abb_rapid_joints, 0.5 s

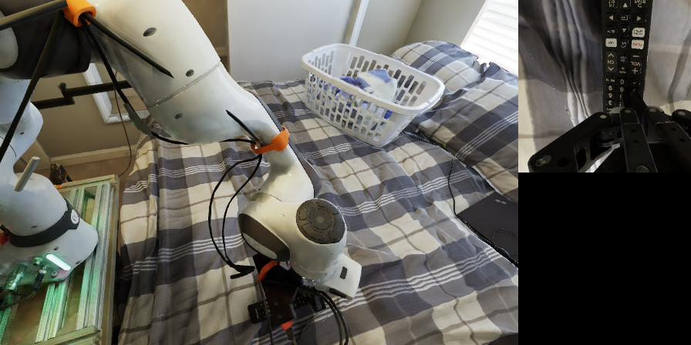R joints -16 34 -13 -116 30 153 -52, 538 -300 134, 13 4 -99, 0 100 4, 6. Camera 333 -471 779, 25 65 -72, 95 -32 4
MoveAbsJ [-16.1,34.3,-12.8,-115.8,29.6,153.1,-51.5], vmax, fine, tool0;
g_MoveTo 5.6;

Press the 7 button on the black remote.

MoveAbsJ [-16.0,34.0,-12.5,-116.9,31.1,154.3,-52.1], vmax, fine, tool0;
g_MoveTo 6.4;
